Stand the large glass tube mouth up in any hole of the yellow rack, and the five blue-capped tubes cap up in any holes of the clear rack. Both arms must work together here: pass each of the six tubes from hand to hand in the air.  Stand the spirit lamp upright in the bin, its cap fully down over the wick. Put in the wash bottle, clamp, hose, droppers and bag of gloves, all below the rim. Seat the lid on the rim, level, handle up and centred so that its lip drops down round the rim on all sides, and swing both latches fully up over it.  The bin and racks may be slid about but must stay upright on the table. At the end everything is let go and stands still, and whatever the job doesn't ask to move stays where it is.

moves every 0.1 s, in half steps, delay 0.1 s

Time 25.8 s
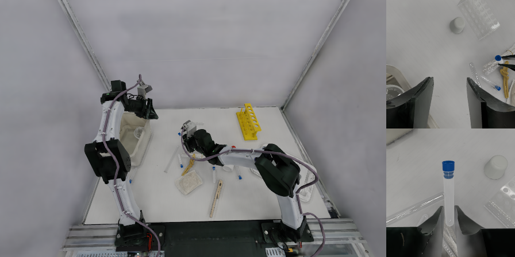C551 R482678371435537567572500570010 L447648392565557550573470439041

R485442519511496515490 L592498463469510474500
R485442517511496515490 L586502467471510474500
R487448517509496513490 L564504472475508479500
R493464512508498508490 L551514475477508481500
R498480506 L539520476477506483500
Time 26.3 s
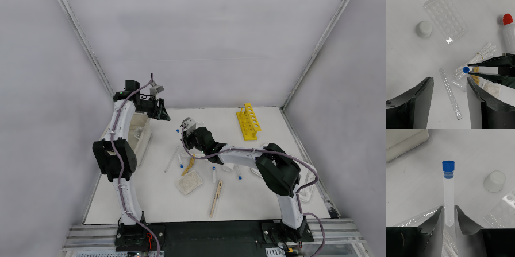C551 R479673373432530567570500571010 L463648388573556540567456440041

R500492500 L535526478477506483500
R502496498 L535528478479508483500
L531526482483508485500
L527522483485508485500
L525516487489506487500
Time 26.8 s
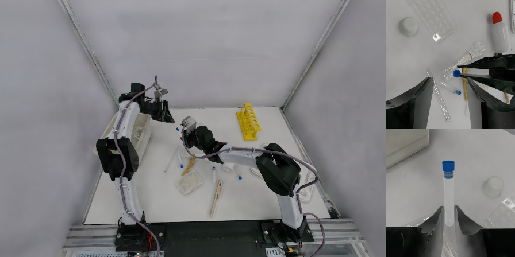C551 R479671374431528567570500572010 L468651386576555534563448443041

L525514487489506487500
L525516487489506487500
L521512489491506487500
L517510491491506489500
L511508491493506490500
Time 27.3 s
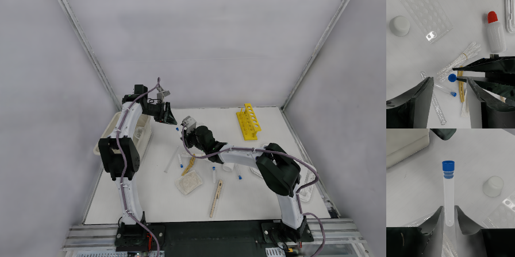C551 R479671374431528567570500572010 L471653385578554531561444444041

L509506490494506492500
L509502490494504492500
L509500490494504492500
L507500490496504492500
L504502492496504494500
